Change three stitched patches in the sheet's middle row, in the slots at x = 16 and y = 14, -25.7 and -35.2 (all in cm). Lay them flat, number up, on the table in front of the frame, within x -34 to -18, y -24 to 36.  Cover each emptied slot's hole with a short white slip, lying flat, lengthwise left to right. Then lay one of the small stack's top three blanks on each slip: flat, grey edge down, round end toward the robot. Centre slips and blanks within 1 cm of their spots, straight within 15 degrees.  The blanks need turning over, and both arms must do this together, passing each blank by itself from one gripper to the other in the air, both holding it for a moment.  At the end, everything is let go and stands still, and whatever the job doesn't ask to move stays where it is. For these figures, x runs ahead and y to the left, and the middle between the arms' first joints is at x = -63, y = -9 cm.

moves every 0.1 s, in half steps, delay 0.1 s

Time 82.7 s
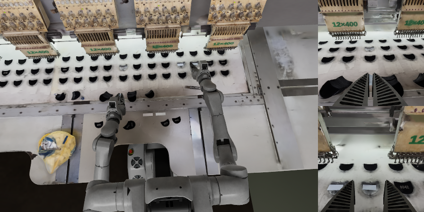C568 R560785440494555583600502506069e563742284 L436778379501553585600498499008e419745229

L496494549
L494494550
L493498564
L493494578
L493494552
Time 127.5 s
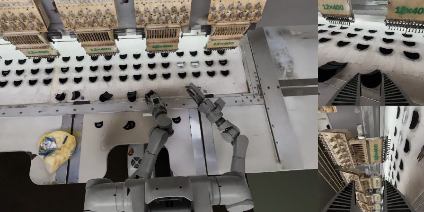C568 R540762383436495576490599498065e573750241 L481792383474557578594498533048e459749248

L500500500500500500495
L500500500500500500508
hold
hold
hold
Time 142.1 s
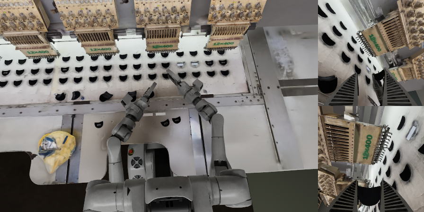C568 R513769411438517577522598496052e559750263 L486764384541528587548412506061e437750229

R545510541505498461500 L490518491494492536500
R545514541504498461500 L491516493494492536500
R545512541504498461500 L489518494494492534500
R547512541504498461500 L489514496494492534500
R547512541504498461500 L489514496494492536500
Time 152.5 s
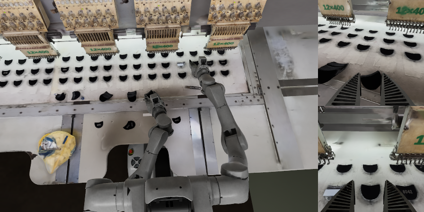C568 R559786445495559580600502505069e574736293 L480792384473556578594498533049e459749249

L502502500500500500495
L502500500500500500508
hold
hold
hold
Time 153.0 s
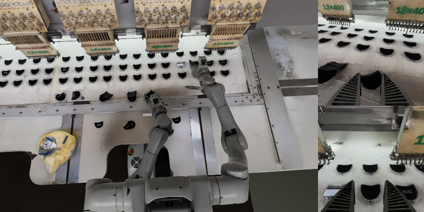C568 R559786445495559580600502505069e574736293 L480792384473556578594498533048e458749248

hold
L500492500
L500486500
L500488498500510500500
L501494496500520500500
L497502492498522500500
L494502491498522500500e462506478
L497500492500522502500e458504479
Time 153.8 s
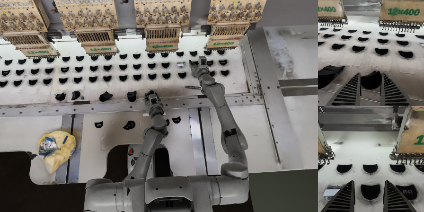C568 R559786445495559580600502505069e574736293 L481791384484557581598497521048e452750246

L496502490500522502500
L495506493500514502500
L495510495
L500506498
hold
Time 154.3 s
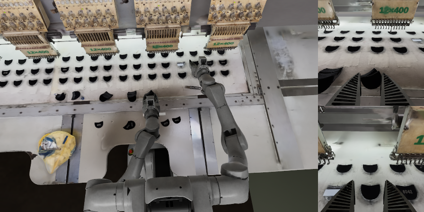C568 R559786445495559580600502505069e574736293 L481792382493556582600499509048e445751243

L500500500500500498514
L500500500500500498511
L500500500500500500505
hold
hold
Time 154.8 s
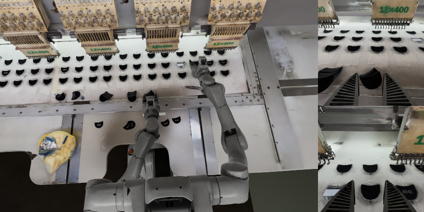C568 R559786445495559580600502505069e574736293 L481792382493557582600498509058e445751243

hold
L500494500500490500500
L500490500500480500500
L504492499500478500500
Re502500500 L502496502500486500500e528498507
L500498502500486500500
Re500500500 L501498504500490500500e514498510
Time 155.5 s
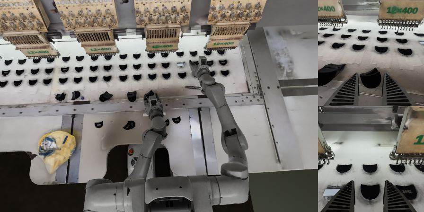C568 R559786445496559580600502504069e574735293 L481791381482557580597498523058e453750244

Re500500500 L503494504e496500511
L499496504502490500500
Re500500500 L497496505502490500500e512498510
L502496502502488500500
L498496502500490502500
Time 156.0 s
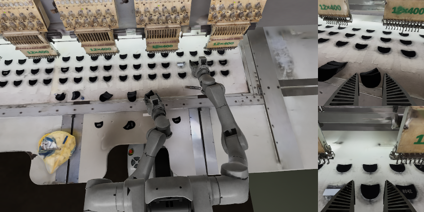C568 R559787445495560580600502505069e574735293 L481792381476557579595498530058e456750247

L501494504
L497498505
L496506503
L496504503
L496502503
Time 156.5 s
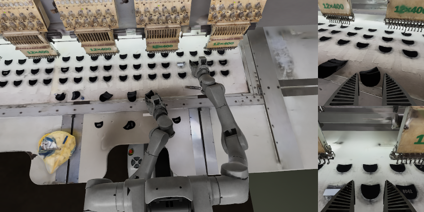C568 R559787445495560580600502505069e574736293 L482792381474557578594498533058e458750247

L496504503
L496504503
L496502503
L496502501500500500495
L498502500500500500495
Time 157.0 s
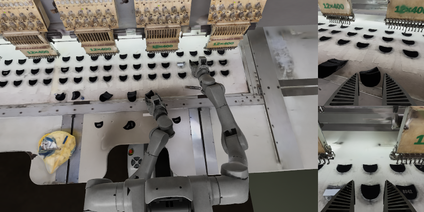C568 R559787445495559580600502505069e574735293 L482793382474557578594498533057e458750247

L498500500500500500495
L498500500500500500495
L498500500500500500495
L498500500500500500495
L500500500500500500495
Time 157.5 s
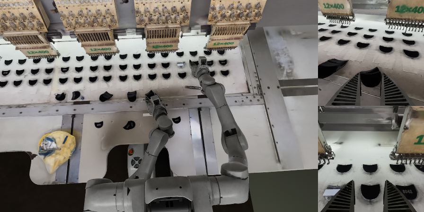C568 R559787445495559580600502505069e574735293 L481793382474557578594498533048e458750247

L500500500500500500495
L500500500500500500495
L500500500500500500495
L500500500500500500508
hold
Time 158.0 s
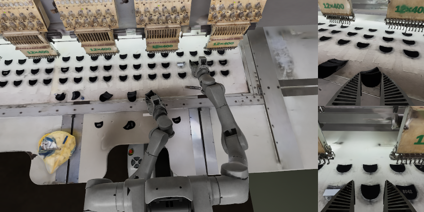C568 R559787445495559580600502505069e574735293 L481793382474557578594498533046e458750247

hold
hold
L500484500
Re502500500 L500484500e495500505
L500478500
Re500500500 L500482502e497500507
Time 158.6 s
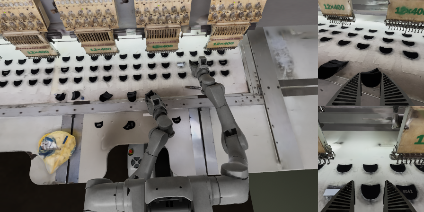C568 R559787445495559580600502505069e574736293 L481791381474557578594498533046e457750247

R485494486498500514500 L505468505504502489500
R471488470498500527500 L508454509506506477500
R462492456495498533500 L507462507506506473500
R457496450494498536500 L509474505507506470500
R457494450494500536500 L511480504507508468500
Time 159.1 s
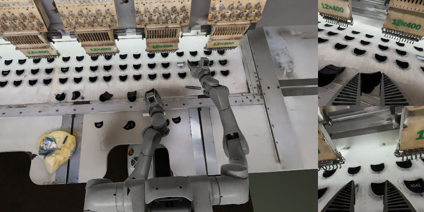C568 R554783440484558580598521504069e576738289 L483782384486557581594481530046e455750245

R453494447494500537500 L509482505507506468500
R453494447494500537500 L509482505507506470500
R453496449494500537500 L509480507507506470500
R451494449496498537500 L509478507507506468500
R453492449496498537500 L509480507507506468500
